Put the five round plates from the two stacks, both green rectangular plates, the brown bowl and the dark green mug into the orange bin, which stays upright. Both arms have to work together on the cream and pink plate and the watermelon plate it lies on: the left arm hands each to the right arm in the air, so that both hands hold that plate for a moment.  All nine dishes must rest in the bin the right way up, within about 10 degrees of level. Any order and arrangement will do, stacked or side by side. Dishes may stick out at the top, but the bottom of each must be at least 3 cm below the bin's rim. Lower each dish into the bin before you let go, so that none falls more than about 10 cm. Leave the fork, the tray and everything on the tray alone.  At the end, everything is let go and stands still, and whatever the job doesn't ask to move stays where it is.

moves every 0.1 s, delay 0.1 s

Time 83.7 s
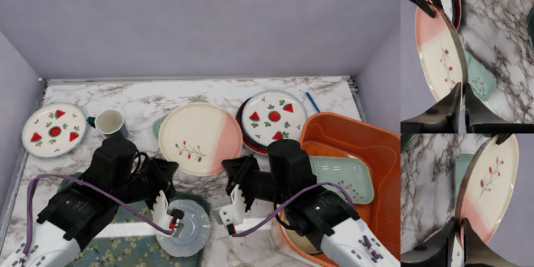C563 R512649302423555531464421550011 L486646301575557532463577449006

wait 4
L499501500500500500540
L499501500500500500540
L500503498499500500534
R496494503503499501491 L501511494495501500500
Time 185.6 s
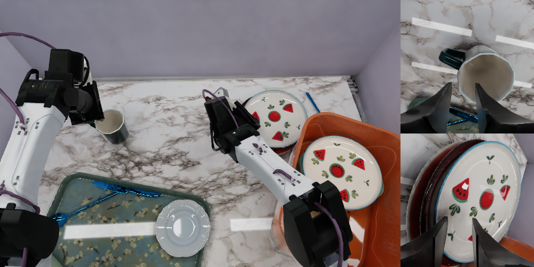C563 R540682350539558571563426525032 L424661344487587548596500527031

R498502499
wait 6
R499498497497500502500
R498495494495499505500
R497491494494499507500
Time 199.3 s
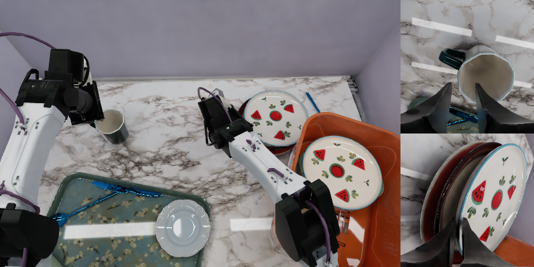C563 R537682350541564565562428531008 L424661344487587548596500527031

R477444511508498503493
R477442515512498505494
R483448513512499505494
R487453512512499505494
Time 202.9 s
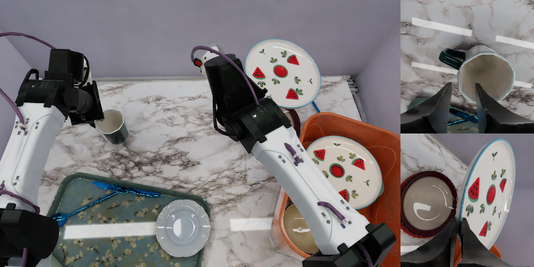C563 R533628346520548586562426527007 L424661344487587548596500527031

R503476477507483505495
R503488476505484505495
R503495477504484505495
R504499475503484504495
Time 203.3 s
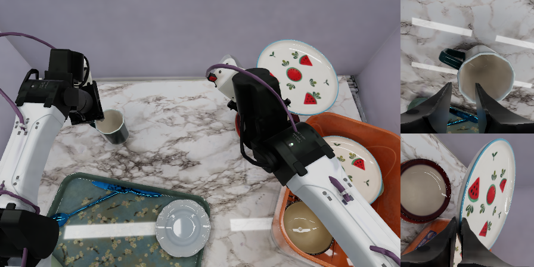C563 R539623333512547588559426532007 L424661344487587548596500527031

R498498485504486505495
R499499486503486505495
R499502486502486505495
R503509480499486503495
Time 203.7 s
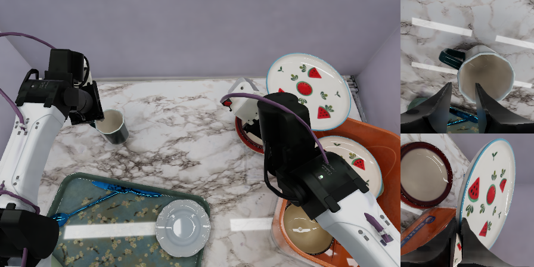C563 R545624323506548587555426538007 L424661344487587548596500527031

R500508484499487503495
R502508484499488503495
R503512482497488503495
R507519477495488502495
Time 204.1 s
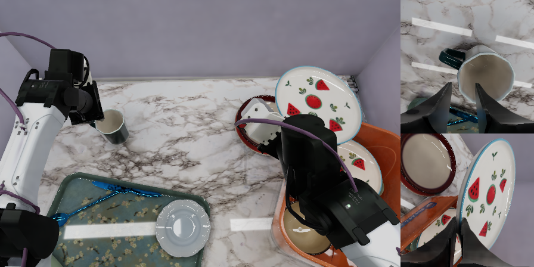C563 R551627314502551586552426543007 L424661344487587548596500527031

R503516484495489503495
R504517483494490503495
R504519483493491503495
R507525478492492502495
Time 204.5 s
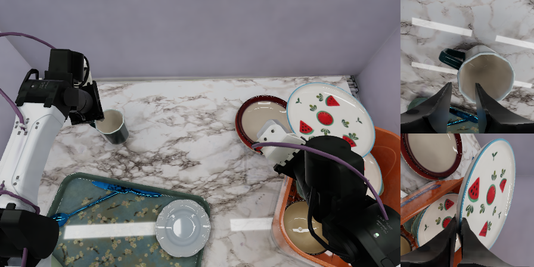C563 R557629305501555583550427547007 L424661344487587548596500527031

R503522485493493502495
R505522486493492503495
R506523487492491503495
R509526485492491503495
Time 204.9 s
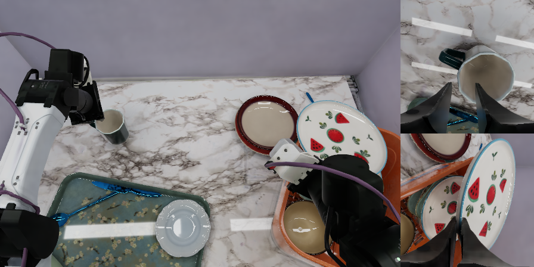C563 R564634297502560580548429552007 L424661344487587548596500527031

R511527486492492503495
R509526492493492504495
R505524499495492505495
R501521503496491505495
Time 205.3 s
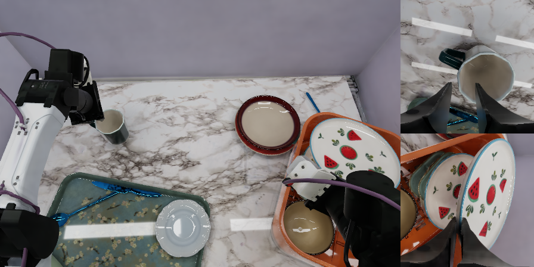C563 R573640290504566575547432556007 L424661344487587548596500527031

R493516506497491506495
R490513509499492506495
R490512511499493506495
R492513511500494506495
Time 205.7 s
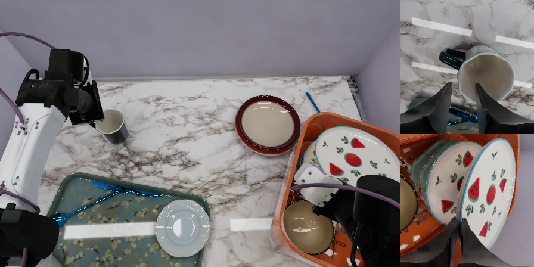C563 R576643288504568573546434559007 L424661344487587548596500527031

R493512513500495506495
R493510513501495507495
R492508515502495507495
R492508515502495507495
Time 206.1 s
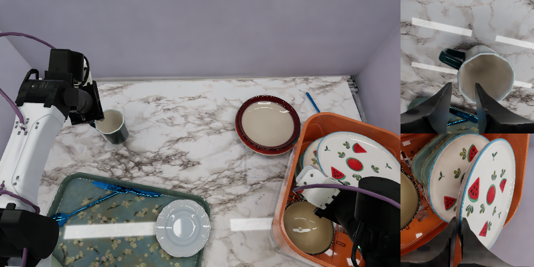C563 R578646287505570571547436560007 L424661344487587548596500527031

R490507515502495507495
R488504516503494507495
R486502517504494507495
R485502517504494507495
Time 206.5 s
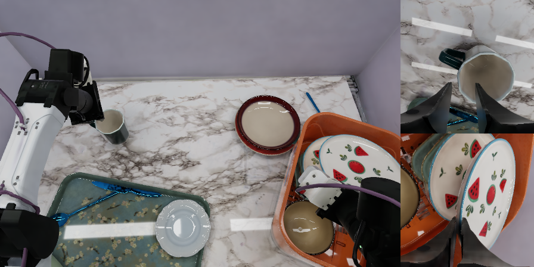C563 R580647287506571570548437561007 L424661344487587548596500527031

R486502517504494507495
R486501517504494507495
R486501517504495506495
R488501514503495505495
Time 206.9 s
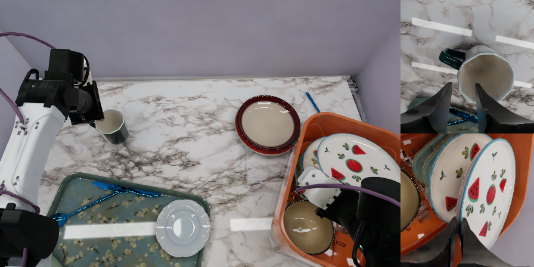C563 R578647288502570571548437561007 L424661344487587548596500527031

R491501511502496504495
R493500506501497503494
R497498503
R500498501
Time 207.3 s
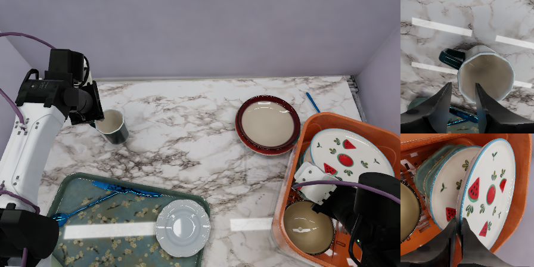C563 R576648291497569572548438562007 L424661344487587548596500527031

hold
R502499500
R501499500
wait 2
R501498500
R501498500
R501498500
R501498500
R501498500
R501498500
R501498500
R501498500
R501498500
R502502502502502500495
R503507505503503500495
R504513505502503500495
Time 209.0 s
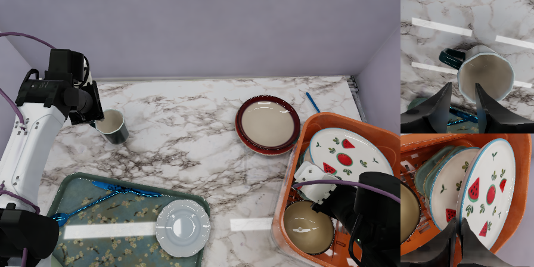C563 R576648291498569572548437561007 L424661344487587548596500527031

R504520505502503500495
R503526503
R503528501
R501528500500503501508
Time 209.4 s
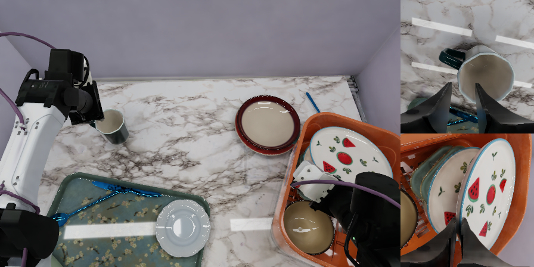C563 R577652292499568573549437560007 L424661344487587548596500527031

R499527499501503501500
R498530497
R496535492499501501500
R496533490496501502500
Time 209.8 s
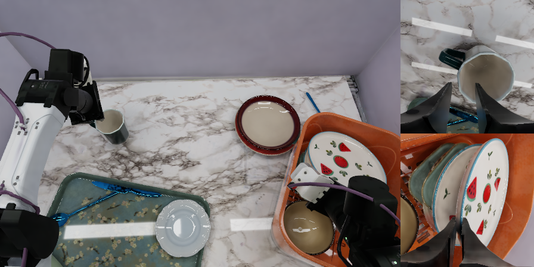C563 R578657293502566575549434557008 L424661344487587548596500527031

R496528488495500502500
R496522488494500502514
R496522488494501502514
R495520485493501502512
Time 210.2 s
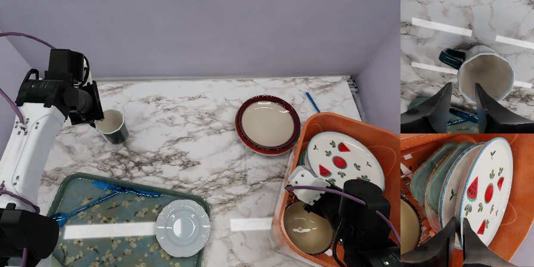C563 R578659293502565576549433556020 L424661344487587548596500527031

R494518482493501502500
R494516480492501503500
R493514477491501503500
R492512472490501503500
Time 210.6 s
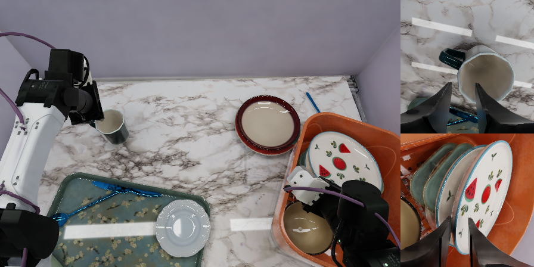C563 R577658293503565576548432556021 L424661344487587548596500527031

R491509469489502502500
R487494475488501501500
R483482483487501500500
R475479493484498498510
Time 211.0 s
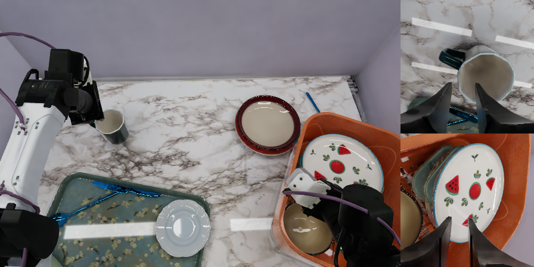C563 R574646292503561579547429553022 L424661344487587548596500527031

R471485500480497496510
R472502503478496496508
R475513504479497496500
R478521503480497496500
